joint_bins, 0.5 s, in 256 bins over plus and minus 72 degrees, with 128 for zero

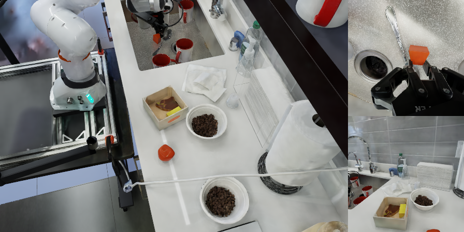R joints 36 55 13 -106 -39 156 45, 385 451 -136, 6 -6 -100, -53 84 -8, 30. Camera 181 -791 942, 12 53 -84, 97 -22 0

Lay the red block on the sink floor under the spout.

128 128 128 128 128 127 128 122
